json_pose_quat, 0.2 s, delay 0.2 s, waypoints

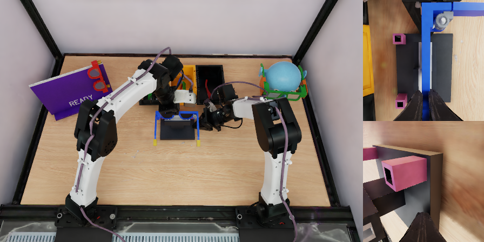R 353 -73 25, 0 77 -64, 0 -64 -77, 0. L 356 6 128, -1 -31 -95, -100 -1 2, 7. Camera -164 -6 964, 50 -1 -87, 0 -100 1
{"right": {"position": [0.353, -0.073, 0.025], "rotation": [0.422, -0.907, -0.002, 0.002], "gripper": 0.000}, "left": {"position": [0.356, 0.006, 0.128], "rotation": [0.118, 0.704, -0.692, 0.107], "gripper": 0.007}}

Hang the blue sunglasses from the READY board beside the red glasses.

{"right": {"position": [0.346, -0.080, -0.001], "rotation": [0.399, -0.917, 0.017, 0.023]}, "left": {"position": [0.356, 0.003, 0.153], "rotation": [0.128, 0.703, -0.690, 0.111], "gripper": 0.000}}
